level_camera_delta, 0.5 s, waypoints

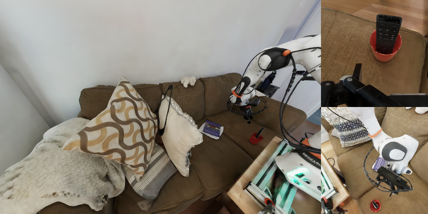R 851 583 684, 46 73 -50, -74 1 -67, 89. Camera 796, 3 57 82, 100 -5 0

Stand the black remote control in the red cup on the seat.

done
